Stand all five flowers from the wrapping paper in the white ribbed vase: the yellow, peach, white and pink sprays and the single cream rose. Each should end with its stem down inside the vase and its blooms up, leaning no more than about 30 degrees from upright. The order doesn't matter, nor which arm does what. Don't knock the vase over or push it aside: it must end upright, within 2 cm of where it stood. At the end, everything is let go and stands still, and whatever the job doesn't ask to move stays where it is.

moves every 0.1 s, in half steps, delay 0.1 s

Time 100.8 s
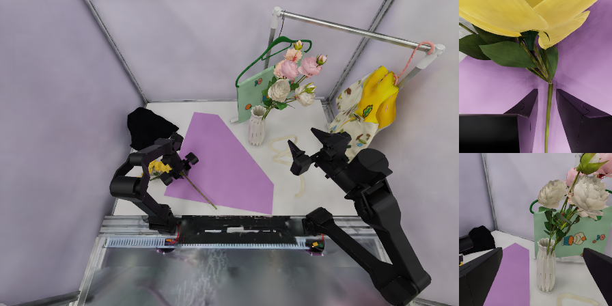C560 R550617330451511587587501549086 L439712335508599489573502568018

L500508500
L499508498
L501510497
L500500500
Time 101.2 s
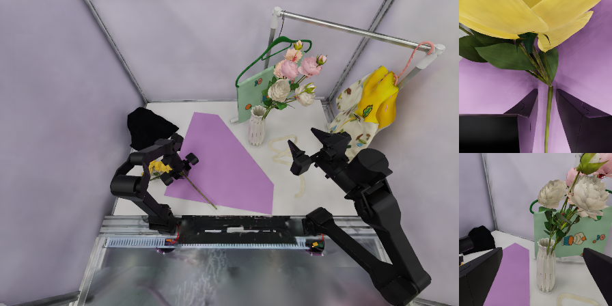C560 R550617330451511587587501549086 L439713335508599489573502568018

L500500500
L500500500
hold
hold
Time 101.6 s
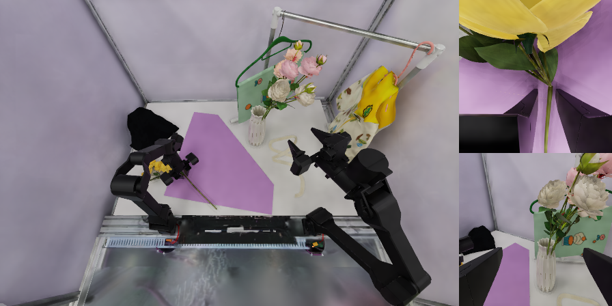C560 R550617330451511587587501549086 L439713335508599489573502568018

L500498500
L500500500502500499482
L500500500502500499482
L501502497500500500495
L499500498
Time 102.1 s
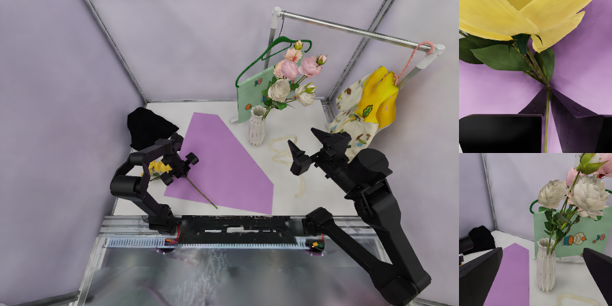C560 R550617330451511587587501549086 L439713335508599490573501568003

hold
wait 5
L500498500502500499498
L500498500503500497498
L500498500507500492498
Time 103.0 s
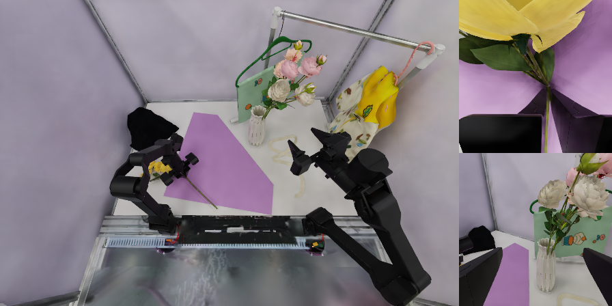C560 R550617330451511587587501549086 L439713335509599490573501568003

L501496502512502488498
L501494502518502483498
L503494501521500479498
L503494501524500476498
